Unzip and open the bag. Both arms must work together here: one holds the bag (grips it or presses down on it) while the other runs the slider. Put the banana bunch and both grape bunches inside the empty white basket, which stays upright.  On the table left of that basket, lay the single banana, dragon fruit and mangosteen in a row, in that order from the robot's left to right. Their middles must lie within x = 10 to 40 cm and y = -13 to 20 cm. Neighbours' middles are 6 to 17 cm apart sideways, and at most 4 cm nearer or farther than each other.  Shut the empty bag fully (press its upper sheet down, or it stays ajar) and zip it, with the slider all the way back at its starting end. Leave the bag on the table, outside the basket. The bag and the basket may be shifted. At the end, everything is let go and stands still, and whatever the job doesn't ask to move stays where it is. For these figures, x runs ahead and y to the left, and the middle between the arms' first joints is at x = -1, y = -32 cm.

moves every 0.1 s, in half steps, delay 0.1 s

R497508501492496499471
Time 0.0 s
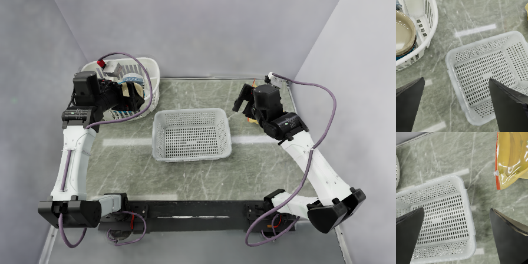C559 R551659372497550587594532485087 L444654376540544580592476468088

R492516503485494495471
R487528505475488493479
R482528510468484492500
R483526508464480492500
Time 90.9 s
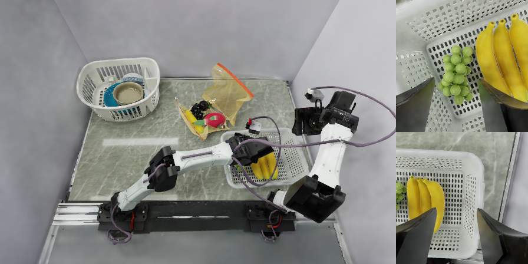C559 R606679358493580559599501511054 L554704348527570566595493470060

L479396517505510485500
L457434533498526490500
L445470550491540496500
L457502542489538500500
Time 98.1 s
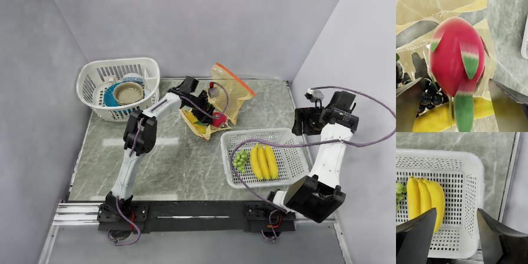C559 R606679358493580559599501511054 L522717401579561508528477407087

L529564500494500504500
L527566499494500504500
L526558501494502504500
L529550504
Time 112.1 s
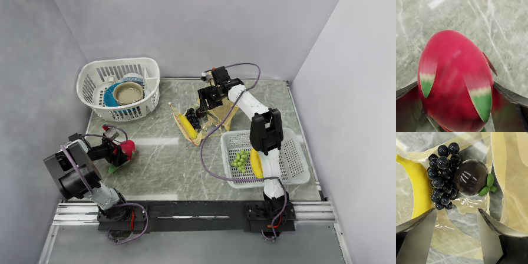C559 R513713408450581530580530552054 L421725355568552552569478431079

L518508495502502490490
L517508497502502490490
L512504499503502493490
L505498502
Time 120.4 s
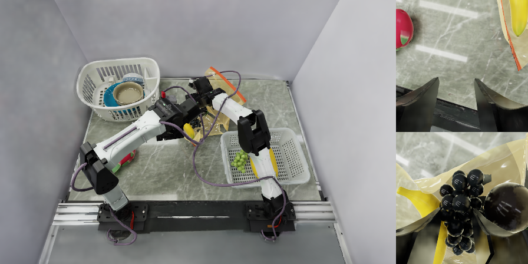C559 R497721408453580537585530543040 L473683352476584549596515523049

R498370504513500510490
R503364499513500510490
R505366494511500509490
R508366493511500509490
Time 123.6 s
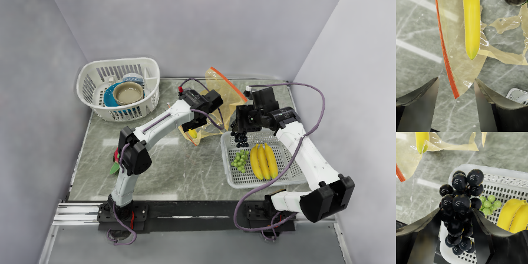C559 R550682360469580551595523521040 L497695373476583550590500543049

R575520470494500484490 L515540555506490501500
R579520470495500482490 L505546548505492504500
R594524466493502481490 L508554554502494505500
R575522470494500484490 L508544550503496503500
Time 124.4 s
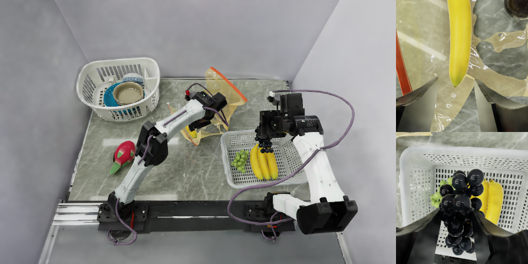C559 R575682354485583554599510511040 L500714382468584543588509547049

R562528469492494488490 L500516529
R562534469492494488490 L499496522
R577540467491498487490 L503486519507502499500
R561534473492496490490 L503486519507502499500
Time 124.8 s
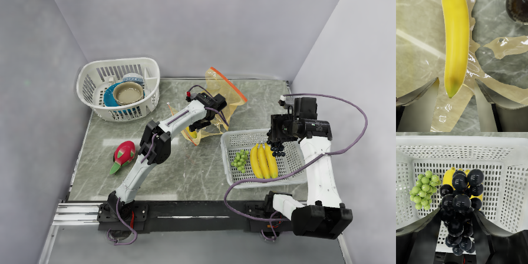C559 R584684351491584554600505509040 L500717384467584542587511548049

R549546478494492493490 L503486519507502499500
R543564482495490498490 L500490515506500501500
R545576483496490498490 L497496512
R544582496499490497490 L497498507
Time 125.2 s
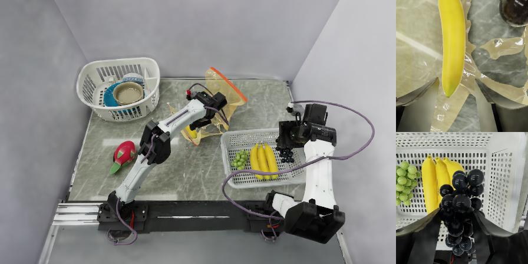C559 R593690347496586550600501506040 L500716385468584544588509547049

R534584507505488498490 L497502503
R527584514507488499490
R524582515507490499490
R522574519509490500490
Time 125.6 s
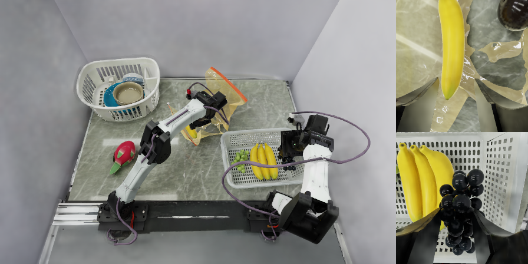C559 R599704344496588548600501507040 L500715386467583545588509548049

R518560519509490500490
R514556517506492501490
R509550515506492501490
R505548513504494502490
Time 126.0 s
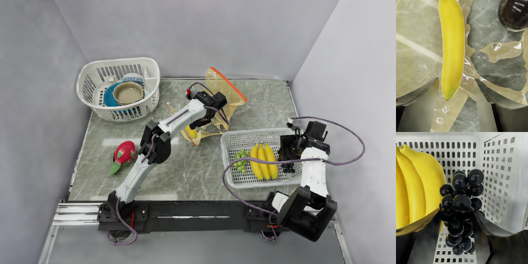C559 R601712346496587550600500508040 L500716386467583545588509548049

R503538508503494503490
R501532507503494503490
R502530505503494503490
R498534504
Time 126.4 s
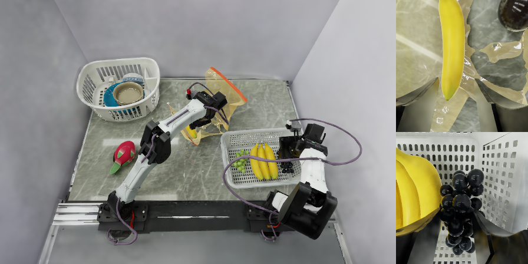C559 R602715346496586551600499508040 L500716386467583545588509548049

R497536501
R497536501
R497536501
R497530501
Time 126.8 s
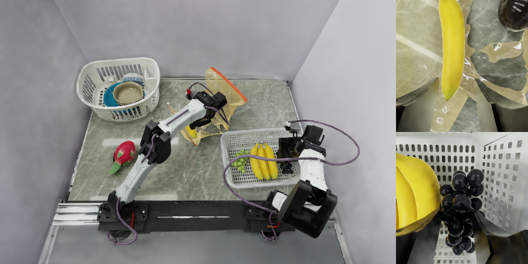C559 R602718347496586551600499509040 L500716386467583545588509548049

R496524500
R496520498
R495518498
R495520496
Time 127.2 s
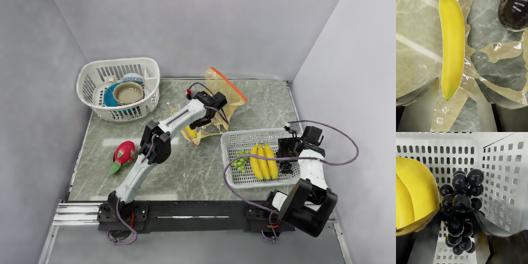C559 R602719347496586552600499509040 L500716386467583545588509548049

R495518496
R495516496
R496510498
hold
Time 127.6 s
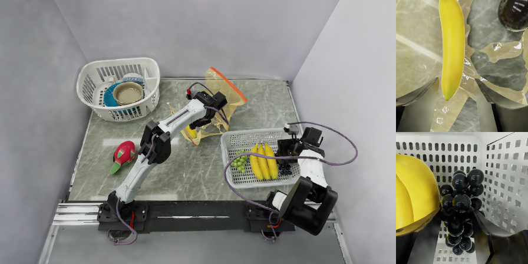C559 R602721346494586551599501510040 L500716386467583545588509548049

hold
hold
hold
hold
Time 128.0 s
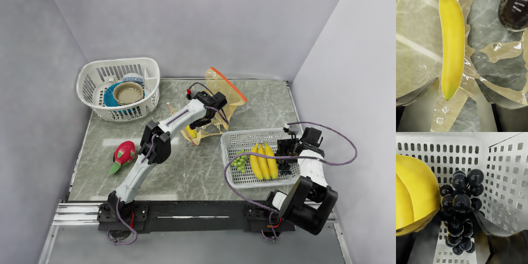C559 R602722347493586551599501511040 L500716386467583545588509548049

hold
R501500498498502499530 L492514503493504497500
R501500498498502499530 L483526508487506494500
R501500498498502499529 L475540511479508493500
L475540513476510489500
R501478494 L483534514483510488500
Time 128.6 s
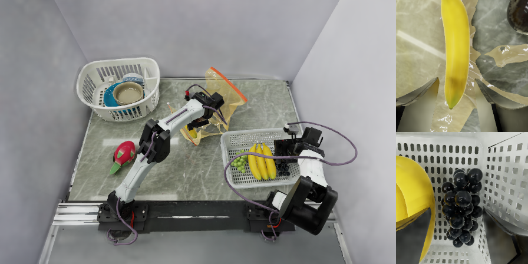C559 R602722347494585552599501511069 L496720388468586540588512546049

R500458491 L492536507486510492500
R501430487 L500536504491508491500
R502406490 L505526509495506491500
R503394497505500498500 L500534509496506494500
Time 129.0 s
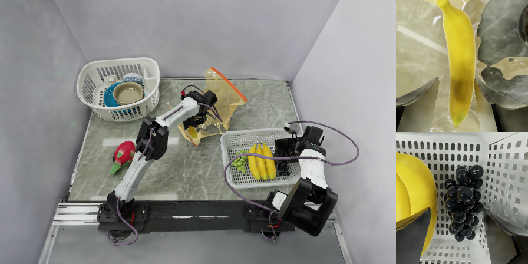C559 R602715347494586551599501511069 L494726390470588537589512544049

R498396499504498500500 L496536509496504494500
R492402507509496504500 L495536511496504494500
R487404518515492507500 L495532511496502494500
R486414522519490506500 L500526511498502495500
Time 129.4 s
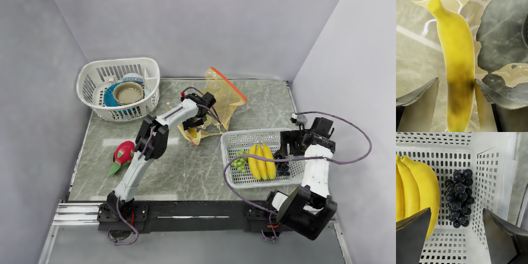C559 R603701349494583556599499511069 L492730391471588537589512543049

R486414531521490507500 L502522505497502497500
R485418533522490505500 L501520498495504496500
R486420535520490505500 L500516496495504498500
R488432532517490506500 L501512494495504498500
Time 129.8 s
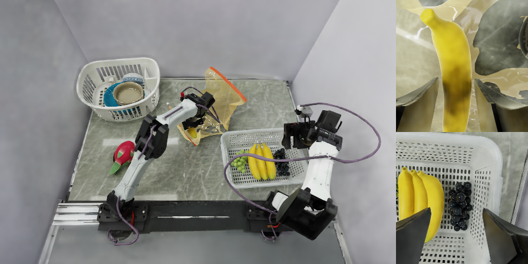C559 R602692353491577563599500514069 L493731393471588538590511543049

R487444525513492506500 L500506496495502498500
R488454521512494508500 L500506496495502498500
R488456517511494505500 L500506496
R489460515509496504500 L500506496
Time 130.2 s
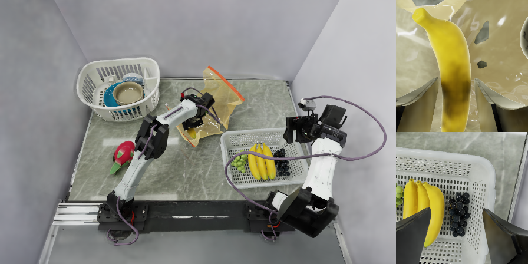C559 R602685357488573568599500517069 L493732392472589537590511542049

R489460515509496504500 L499504497
R492462514509496504500 L499504497
R489464515509496504500 L499504497
R490464513509496504500
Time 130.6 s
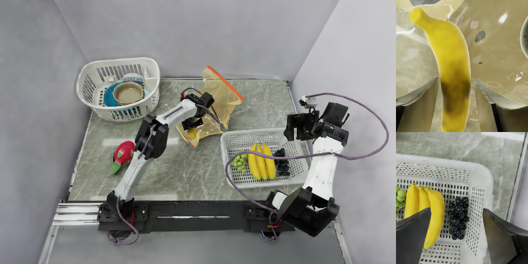C559 R602682359487571570598500518069 L493732392473589536590510542049

R491468511507498503500
R491470509506498505500
R492474507505498504500
R490478507
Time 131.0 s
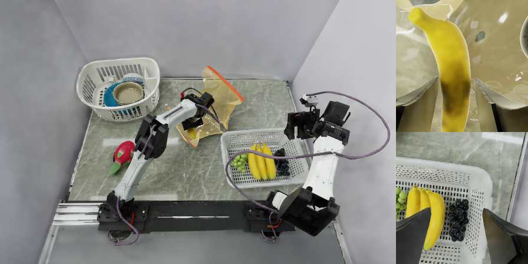C559 R602681360487570570598500519069 L493732392473589536590510542049

R491478505
R492480503
R492482503
R493490501
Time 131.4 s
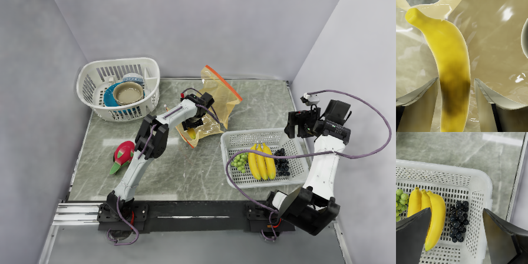C559 R601679361486569571598500519069 L493733392473589536590511542049

R494496499
hold
hold
hold
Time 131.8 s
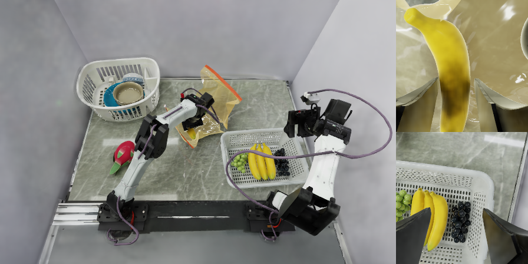C559 R600678360485568571598501519069 L493733392473589536590511542049

hold
hold
L500500500501500498460
L500500500501500498460
L502498501501500498462
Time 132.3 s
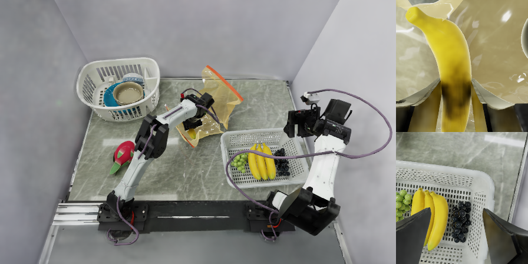C559 R600678360485568571598501519069 L492733392473589535590511542037

L501494503503500499465
L501494503501500498465
L502494501501500498465
L502494501
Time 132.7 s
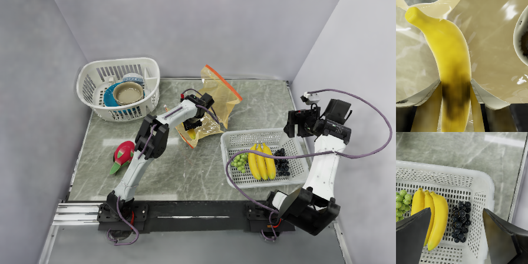C559 R600678360485568571598501519069 L492733392473589535590511542036

L502494501
L501494503
L502494501
L502494501
L502494501
L502494501
L502494501
L502494501
L500494500
L502494501
L502494501
L500496500
L500496500
L500496500
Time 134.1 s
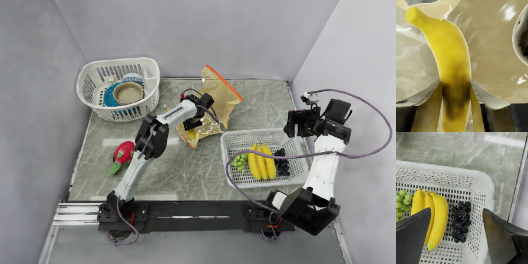C559 R600678360485568571598501519069 L492733392473590535590511542036

hold
hold
hold
hold
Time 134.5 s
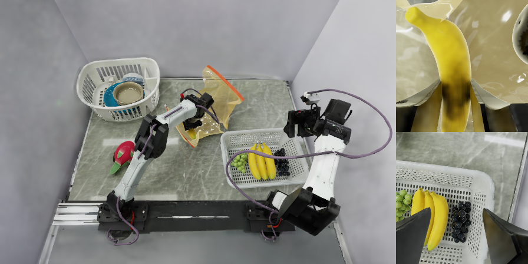C559 R600678360485568571598501519069 L493733392473590536590510542036

hold
hold
hold
hold
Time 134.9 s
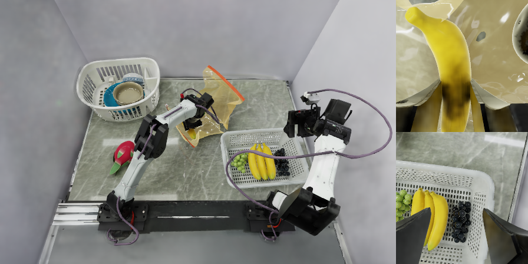C559 R600678360485568571598501519069 L493733392473590536590510542036

hold
L503476503505500498490
L505452504509500495490
L508426506514500493490
L509406509518500490490
L508382506520500489490
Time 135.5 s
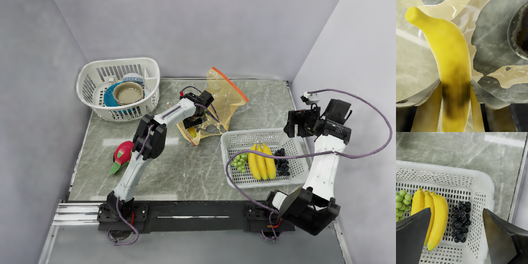C559 R600678360485568571598501519069 L493727393476589539591506542036

L506366505523498488490
L505350504525498489490
L505336509528498486490
L486362492522498490490
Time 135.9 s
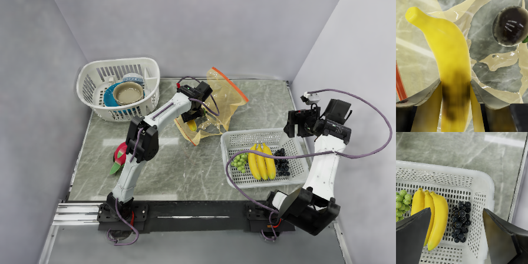C559 R600678360485568571598501519069 L493710393481587546591497542036

L461396469514498498490
L444428455505498502490
L432464447499498508490
L431486449495500511490
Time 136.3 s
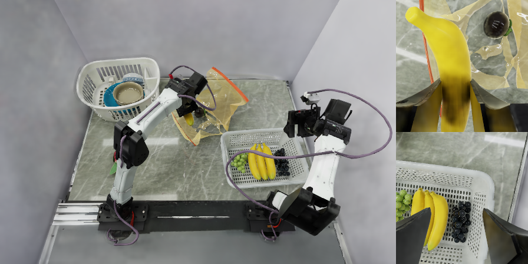C559 R600678360485568571598501519069 L488691386486584552590489542036

L424500450492500512490
L444500468496500509490
L448496470497500507490
L447494467497502507490
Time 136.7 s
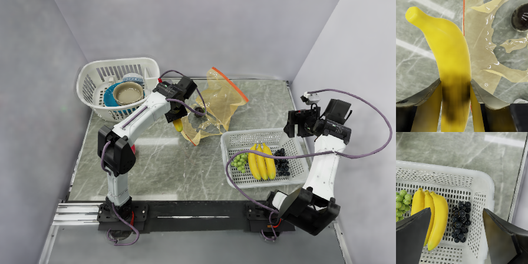C559 R600678360485568571598501519069 L478691379482586548590495543036

L435498455492502507490
L449496468495502506490
L448496470495502506490
L444504468492502507490
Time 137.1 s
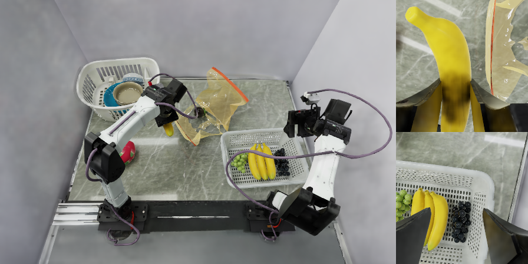C559 R600678360485568571598501519069 L468688372480586546590498543036

L429516457487502509490
L445510471490502507490
L444510474493506506490
L441514475494510504490
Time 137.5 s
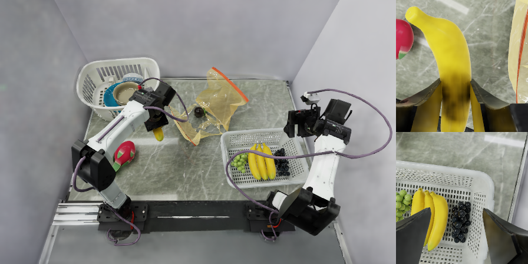C559 R600678361485568571598501519069 L458689366477587543590502544036

L426524473494512504490
L446516489497512501490
L452516500502514501490
L451522506502518501490
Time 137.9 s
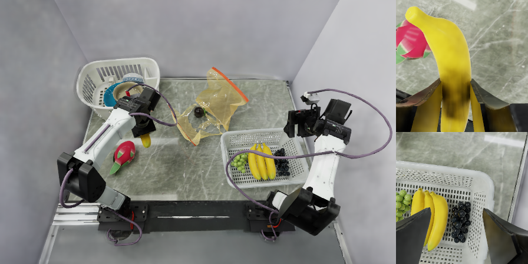C559 R600678361485568571598501519069 L445691359476588540591505542036

L435534503499518502490
L448524509499514502490
L451520515502518501490
L451524517503520499490
